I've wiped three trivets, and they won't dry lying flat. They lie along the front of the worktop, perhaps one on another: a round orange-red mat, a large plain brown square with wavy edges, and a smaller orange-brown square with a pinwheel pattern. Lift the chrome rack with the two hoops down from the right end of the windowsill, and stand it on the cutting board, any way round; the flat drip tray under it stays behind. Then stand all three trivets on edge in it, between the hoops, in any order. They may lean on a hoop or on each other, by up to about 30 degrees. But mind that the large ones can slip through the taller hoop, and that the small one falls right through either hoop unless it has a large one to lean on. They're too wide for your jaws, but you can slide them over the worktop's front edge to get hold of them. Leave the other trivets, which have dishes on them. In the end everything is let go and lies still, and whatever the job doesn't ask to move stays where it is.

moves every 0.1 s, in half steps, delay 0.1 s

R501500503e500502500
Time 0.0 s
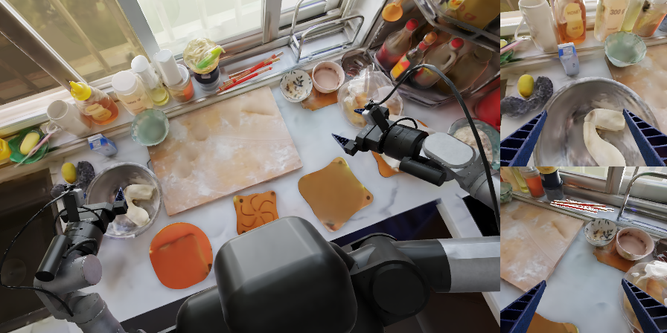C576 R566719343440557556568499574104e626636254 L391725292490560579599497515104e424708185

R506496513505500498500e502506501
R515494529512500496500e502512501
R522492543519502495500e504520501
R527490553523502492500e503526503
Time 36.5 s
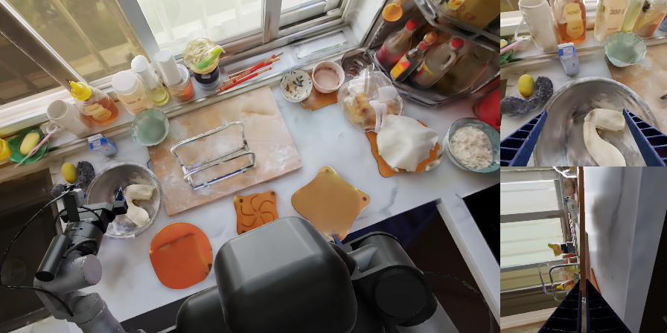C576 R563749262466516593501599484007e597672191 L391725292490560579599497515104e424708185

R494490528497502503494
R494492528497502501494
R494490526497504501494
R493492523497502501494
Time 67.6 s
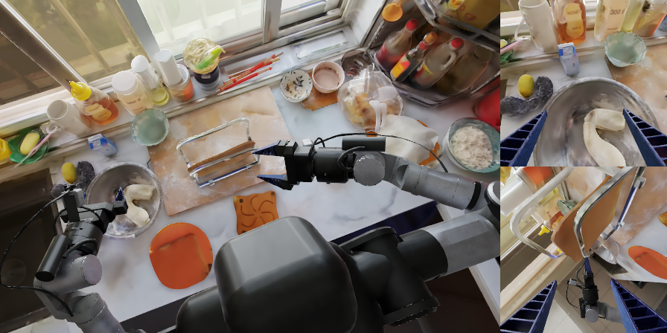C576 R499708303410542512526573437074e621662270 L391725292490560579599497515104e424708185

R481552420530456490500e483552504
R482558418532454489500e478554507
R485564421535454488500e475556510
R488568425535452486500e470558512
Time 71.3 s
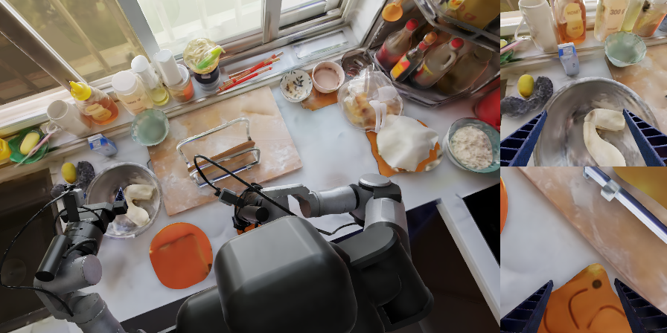C576 R487761286458589517537500593085e577703282 L391725292490560579599497515104e424708185

R510508495
R518502492500496500500
R524500488500494500500
R525500486500494500500
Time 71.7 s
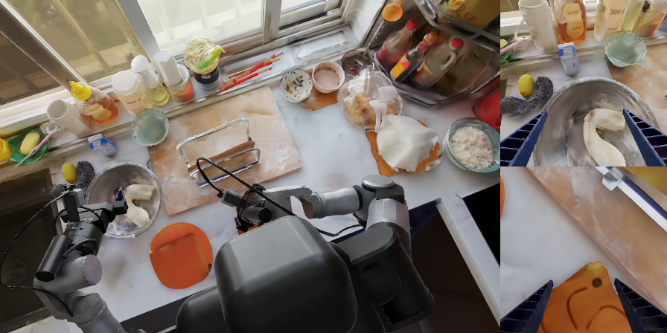C576 R489763285457589516535500594085e580702281 L391725292490560579599497515104e424708185

R519500490
R519500490500496500500
R522500487499494502500
R527500487498494499500
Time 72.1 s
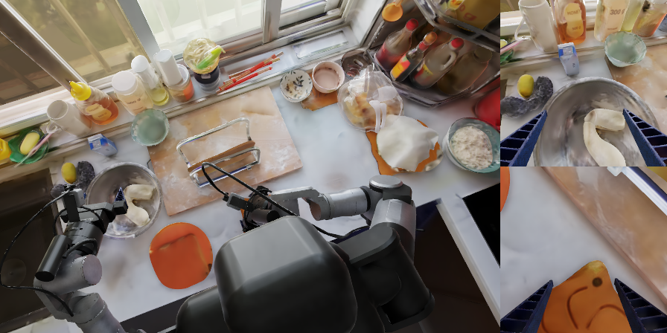C576 R493763283457589515532500595085e584701280 L391725292490560579599497515104e424708185

R519500490
R519500490500496500500
R524500488500494500500
R529500485500492500500
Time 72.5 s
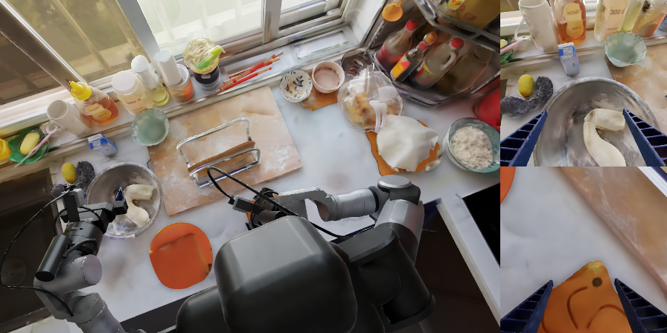C576 R498763281457589513529500596085e589699280 L391725292490560579599497515104e424708185

R517500489
R519500490500496500500
R523500490500494500500
R528500487500494500500
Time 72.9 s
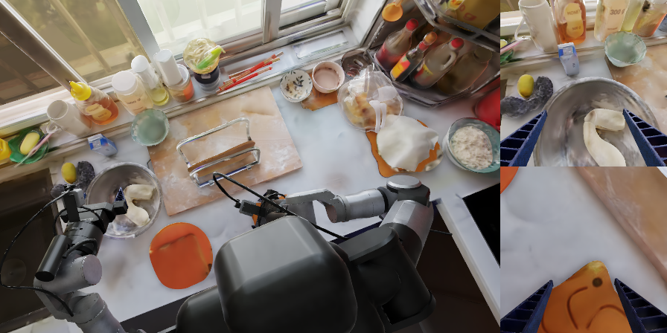C576 R502763279456589511524500597085e594696279 L391725292490560579599497515104e424708185

R519500490
R519500490498496499500
R523500490499492502500
R528500489500492500500
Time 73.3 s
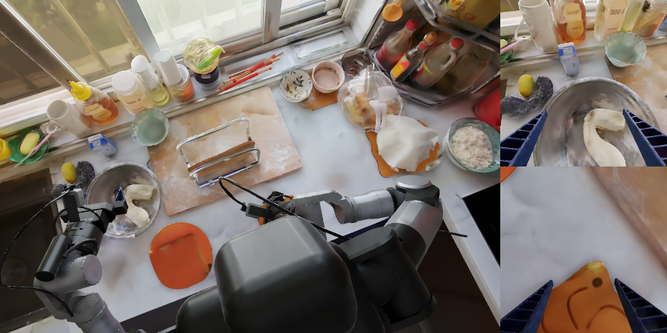C576 R507763277455589510521500598085e599693279 L391725292490560579599497515104e424708185

R521500491
R521500491500496500500
R525500490499494502500
R530500490498494499500
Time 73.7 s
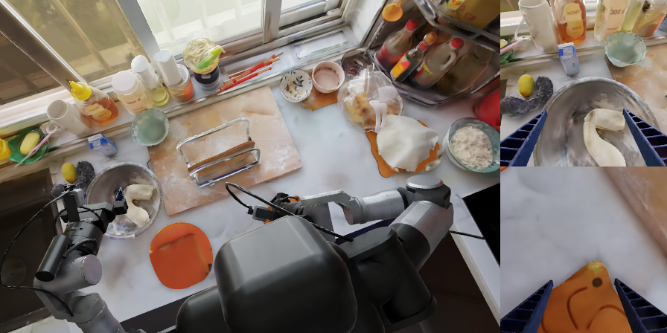C576 R511763276455589508516500599085e603689278 L391725292490560579599497515104e424708185

R520500493
R518500492500496500500
R525500490500494500500
R530500490500494500500
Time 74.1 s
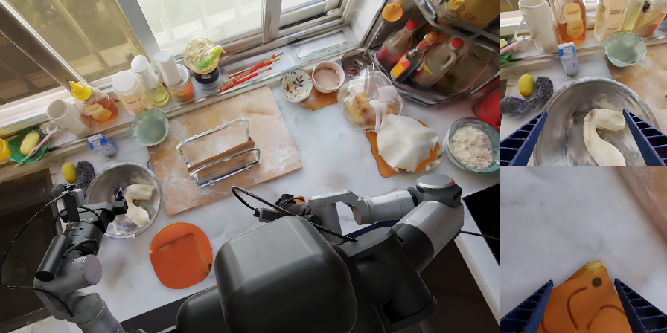C576 R516763274455589506513500599085e608684277 L391725292490560579599497515104e424708185

R520500493
R522500493498496499500
R526500493500492500500
R529500492500492500500
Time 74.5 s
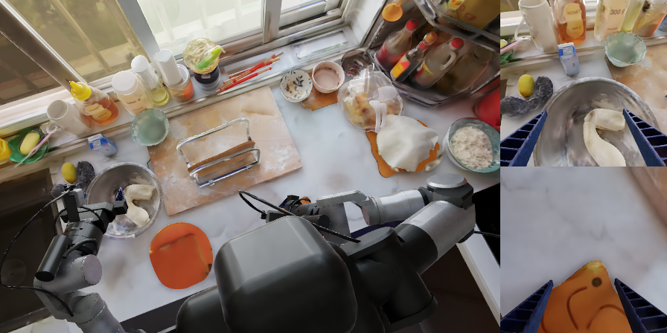C576 R521763273455589504509500600085e611679277 L391725292490560579599497515104e424708185

R520500493
R522500493498496499500
R526500493500494500500
R531500492500494500500
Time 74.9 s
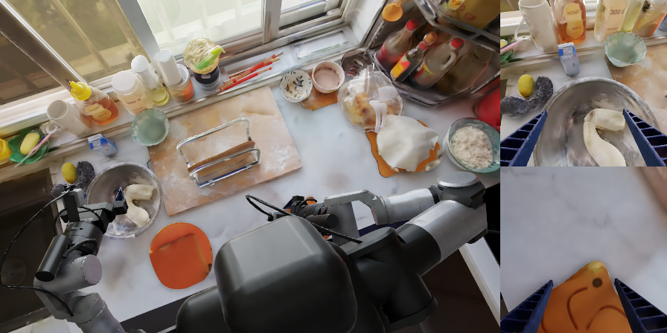C576 R525763272454589502505500600085e615673276 L391725292490560579599497515104e424708185

R520500493
R519500495498496499500
R526500493500494500500
R532502495501494498500
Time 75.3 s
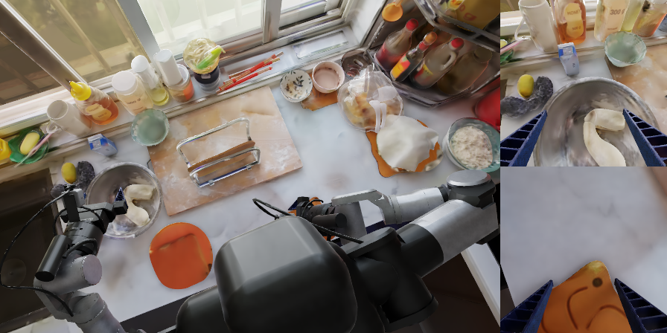C576 R530763271454589500501500600085e617667276 L391725292490560579599497515104e424708185

R521502495
R520500497500496500500
R527500496500494500500
R534502496499494497500
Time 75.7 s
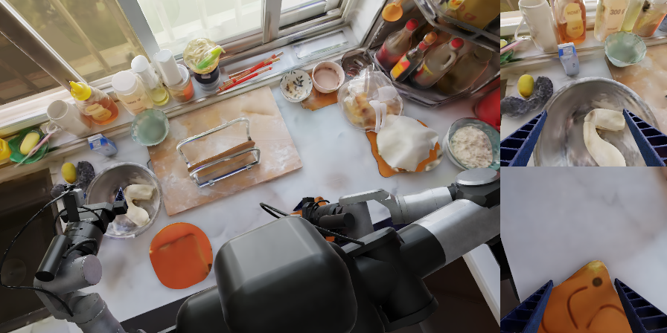C576 R535763271454589499496499600085e619661276 L391725292490560579599497515104e424708185

R522502498
R522502500500496500500
R527500497500494500500
R534502496500494500500
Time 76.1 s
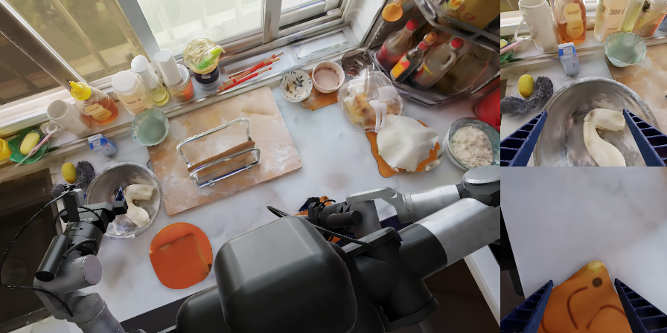C576 R539763270454589497493500600085e620656276 L391725292490560579599497515104e424708185

R522502498
R524502499499496497500
R529500498499494497500
R532500501501494498500
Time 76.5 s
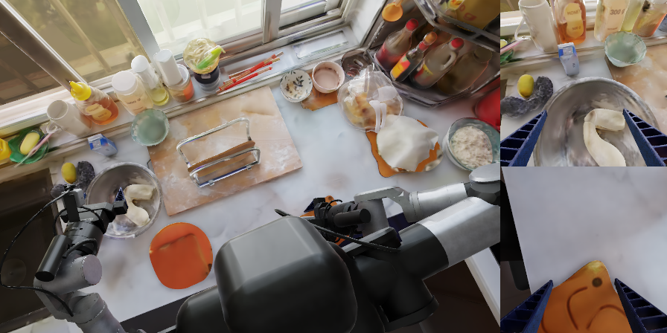C576 R544763270455589495489500599085e620651276 L391725292490560579599497515104e424708185

R522500500
R515502499500498500500
R513502499
R507492498
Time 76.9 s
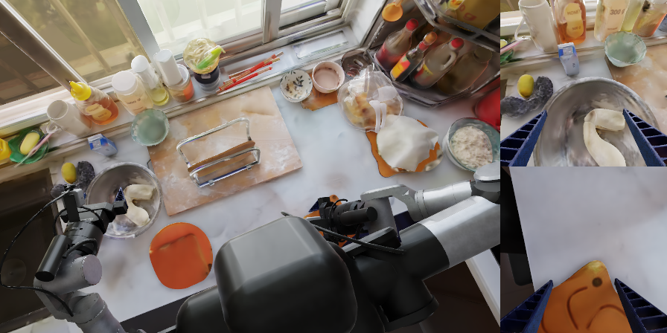C576 R548763270455589494486500599085e620647276 L391725292490560579599497515104e424708185

R497480497
R496472494500504506460
R502472494501508513460
R511474489501510513470
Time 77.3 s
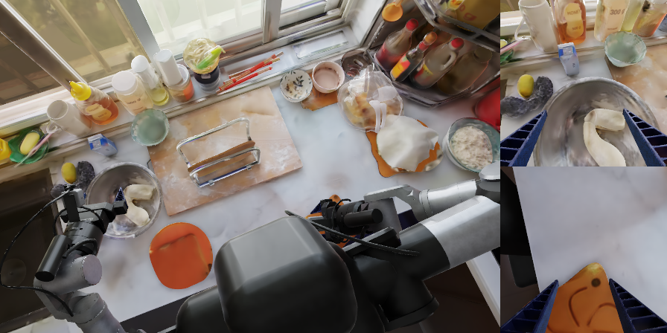C576 R548759270452588496489499599061e621643275 L391725292490560579599497515104e424708185

R513480483502516518489
R514486480500518523500
R514492480499514519500
R520490476498516521500e537502392
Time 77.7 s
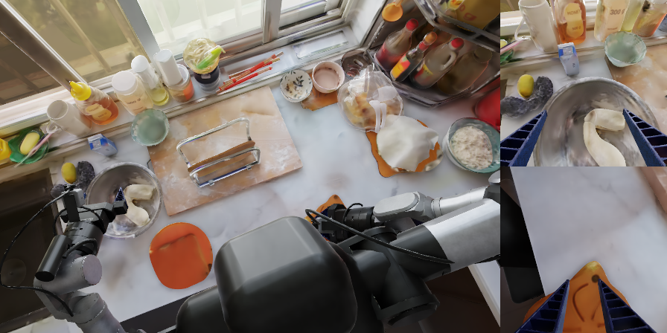C576 R549755269442582502498496600040e622638268 L391725292490560579599497515104e424708185

R528490472498518521500e546524284
R541490483502522518500e531530253
R554496493503522510500e502530261
R548500497502520505500e476528328
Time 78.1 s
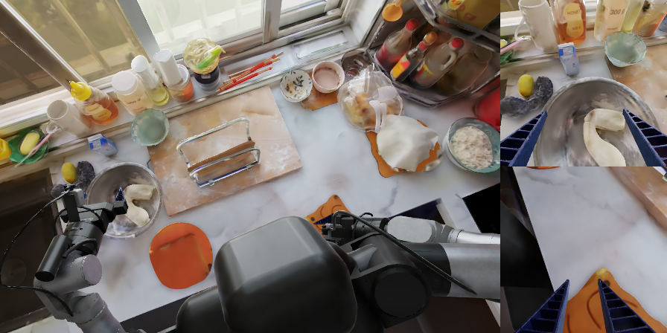C576 R549752265430571508508497600040e627644241 L391725292490560579599497515104e424708185

R522496498503514510500
R510494497502510511500
R510496495501510509500
R510496495501510509500
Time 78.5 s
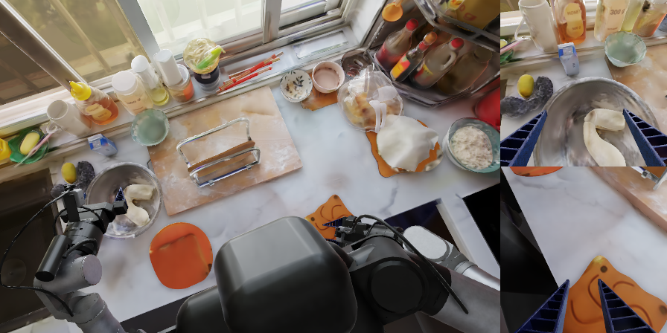C576 R554751264426566516518496598040e623649216 L391725292490560579599497515104e424708185

R508496495501508509500
R508498495502508507500
R508498497500508506500
R508496497500506506500
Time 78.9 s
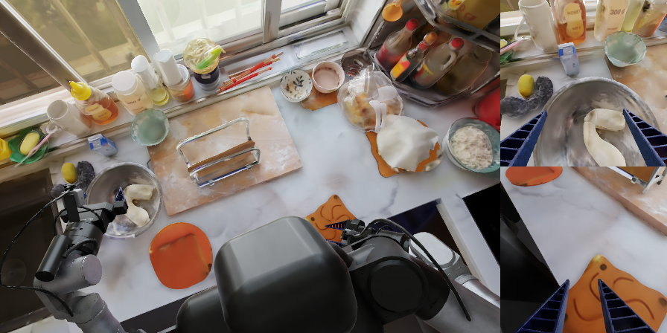C576 R555750263423561521524497597040e619651209 L391725292490560579599497515104e424708185

R505498498500504504500
R506498496500504504500
R504496495500506506500
R506496496500506506500
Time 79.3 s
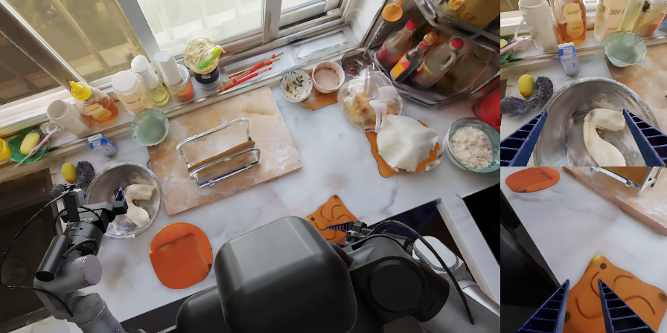C576 R556750262422557524528497596040e616653205 L391725292490560579599497515104e424708185

R507496494502506507500
R508498497502506507500
R508498497500506506500
R505496498500506506500
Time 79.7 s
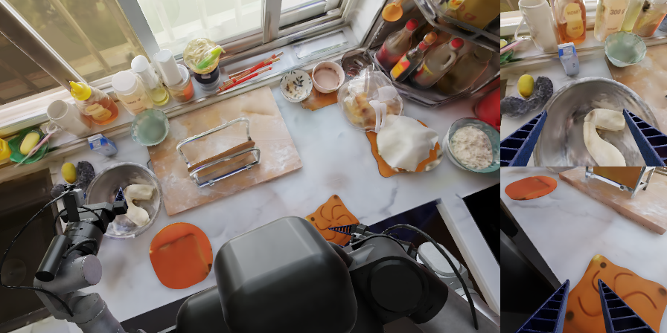C576 R557749261420553528532499595040e614655202 L391725292490560579599497515104e424708185

R503498497500504504500
R503500497
hold
hold
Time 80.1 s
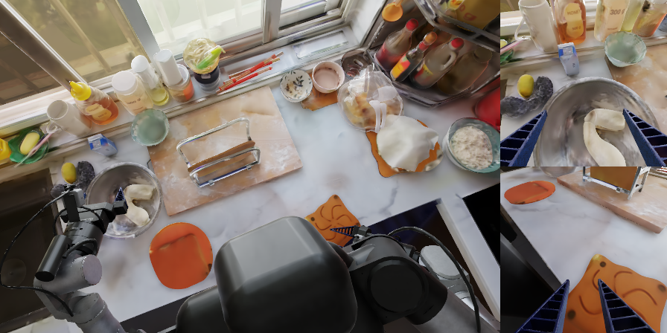C576 R557749261419551530535499594040e612656200 L391725292490560579599497515104e424708185

hold
R501500498496506505500e495502496
R502502490481524516500e488508487
R504504478464544531500e479512477
R510506469451560545500e470516471
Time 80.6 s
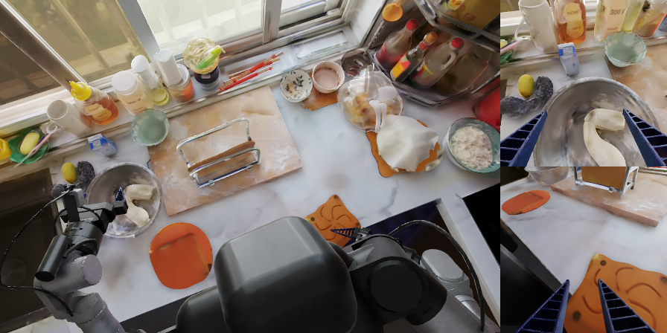C576 R558748260419546536546512588040e610657198 L391725292490560579599497515104e424708185

R517510466442574555500e462520466
R526512467445582560500e454522463
R533514463448584564500e452522464
R540516462452582563500e451520466
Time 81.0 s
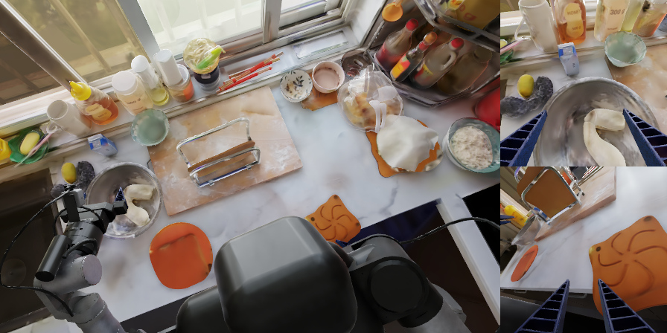C576 R563750254434531568564570530040e601661190 L391725292490560579599497515104e424708185

R544518459461576556500e451518471
R542520458469566546500e457516477
R532518461478550534500e468512483
R519510473488528519500e480508490
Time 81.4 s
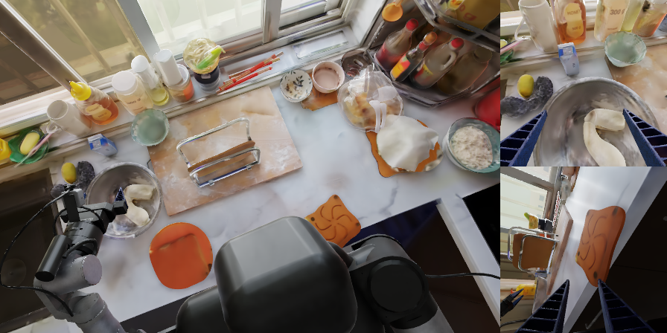C576 R571752247460530586541590488040e593664186 L391725292490560579599497515104e424708185

R507504488495510509500e493502497
hold
hold
hold
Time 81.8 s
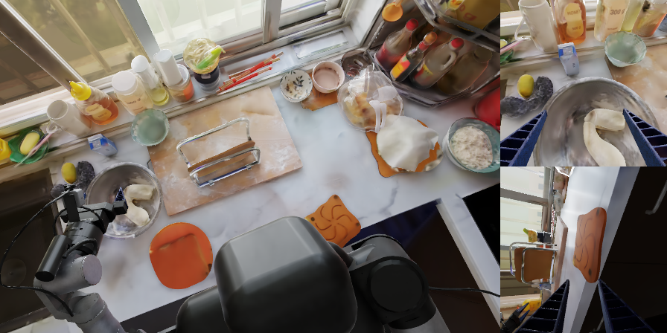C576 R573753245465531589534592481040e591666185 L391725292490560579599497515104e424708185

hold
R499512502496508509500
R498524506495518519500
R495522507496516516500
R496522505496516516500
R498526506494520521500
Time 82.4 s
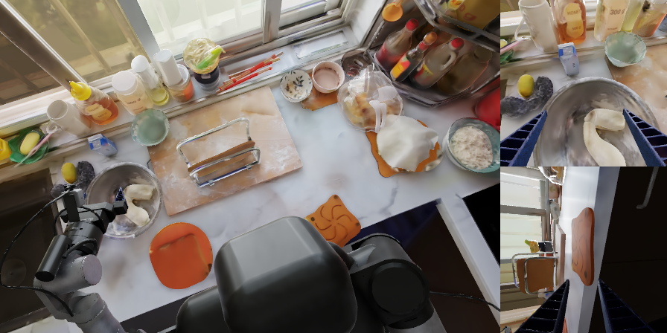C576 R573757246471530591522594475040e589670185 L391725292490560579599497515104e424708185

R495522507495514518500e505520510
R494514515499508508490e512514513
R490510522502504507490
R489508528502504507494
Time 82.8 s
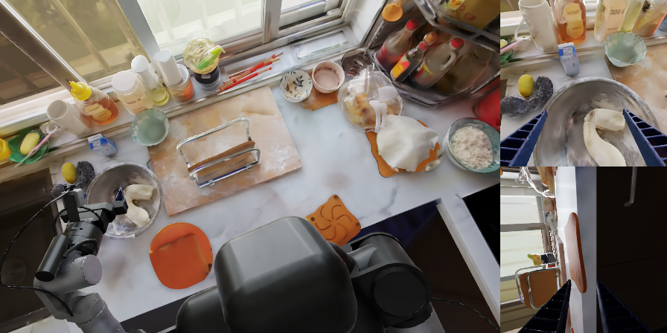C576 R572761248477530593509595472034e589674187 L391725292490560579599497515104e424708185

R495506518
R493502519504500501500
R493504525506500502500
R493504529e511518515
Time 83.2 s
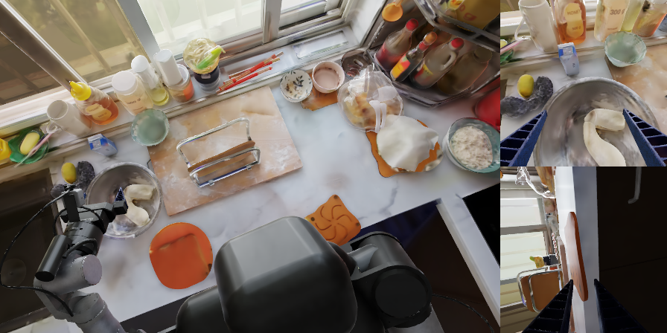C576 R571762252478528593506596473030e589676188 L391725292490560579599497515104e424708185

R497502518502500501470e513508511
R493500506502498501470
R497500501502500501484
R498502499500500500490
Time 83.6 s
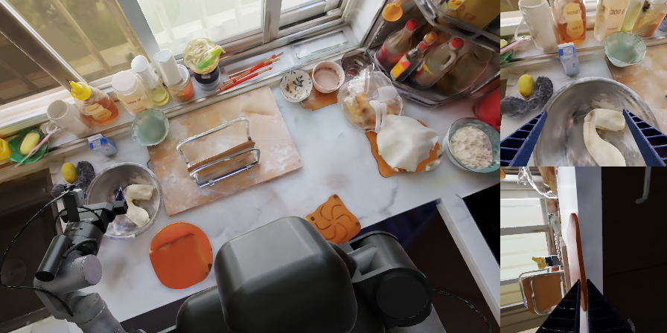C576 R571762255478526594506597475010e590678189 L391725292490560579599497515104e424708185

R498502499500500500491
R498502499500500500491
R500490500504498501491
R500476500510498502491
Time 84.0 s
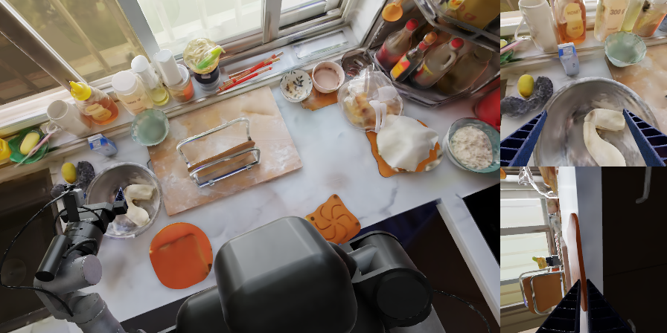C576 R570761255477524594506597476010e590678190 L391725292490560579599497515104e424708185

R500470500512500502491
R500472500512500502492
R502480501508500501493
R502482505502496501494
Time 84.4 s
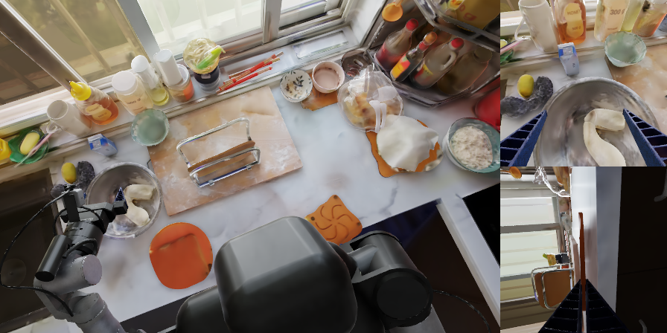C576 R570756255476517596504599484006e591677190 L391725292490560579599497515104e424708185

R500474511497492501495
R499470513495490502495
R499468515495490502495
R498478510
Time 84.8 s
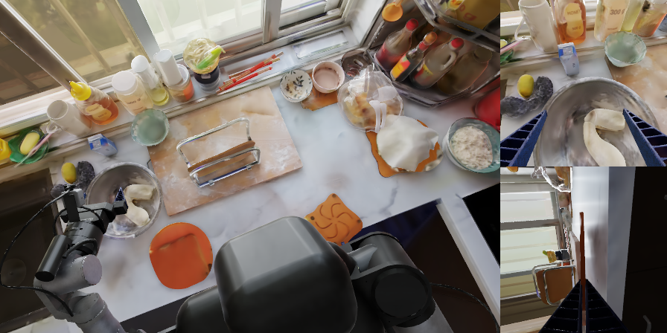C576 R570752257471520593504598480006e595672189 L391725292490560579599497515104e424708185

R499478513494492500495
R499476515487488499495
R499470519487486499495
R499478515493492502495
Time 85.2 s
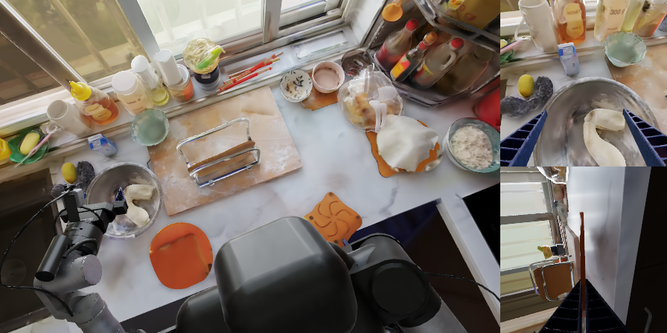C576 R570749259464528589507596473006e601664191 L391725292490560579599497515104e424708185

R499478515493492502495e533464521
R498478516487488499495
R495472518485484501495
R499478515491492501495
